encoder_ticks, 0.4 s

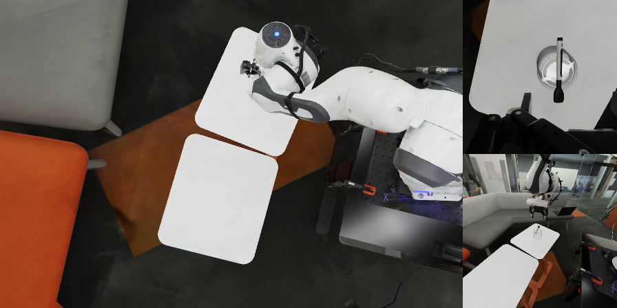R joints 13 32 -30 -116 26 143 44, 571 -175 206, 1 0 -100, 98 18 1, 88. Camera 584 212 1453, 2 -9 -100, -97 -24 0
2197,2415,1703,723,2344,3674,2550,88

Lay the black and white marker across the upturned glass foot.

done
